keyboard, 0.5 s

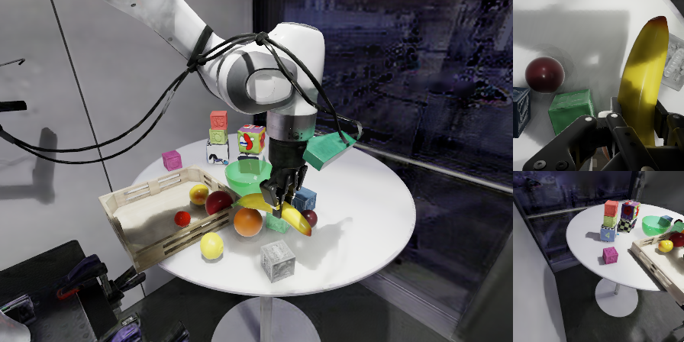R 53 346 461, -4 100 -3, -65 -5 -76, 32. Camera 459, 0 48 88, 100 1 0

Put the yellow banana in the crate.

> a62 f2 w30 e13 x32
